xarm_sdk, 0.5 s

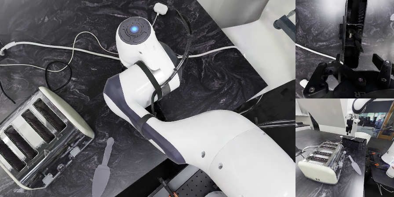R 540 -64 194, 1 0 -100, 16 99 0, 81. Camera 325 83 1029, 17 -15 -97, -65 -76 0
arm.set_servo_cartesian([540.4, -64.1, 193.5, -179.9, 0.5, 171.0])
arm.set_gripper_position(775)

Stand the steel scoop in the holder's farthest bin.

arm.set_servo_cartesian([537.2, -63.3, 148.0, -179.8, 0.4, 170.7])
